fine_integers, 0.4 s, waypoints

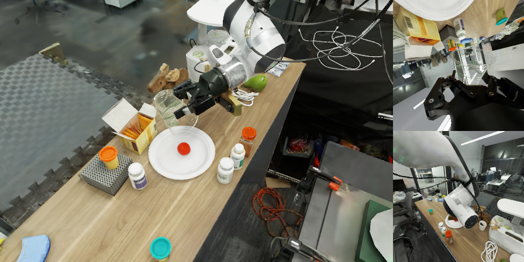R 618 33 230, 46 86 -22, -82 50 27, 72. Camera 295 430 723, 34 -56 -75, -86 -52 0
61764,3270,23031,-7439,17540,9569,7174

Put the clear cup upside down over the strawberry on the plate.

62290,3058,13456,-9676,15868,8380,7157
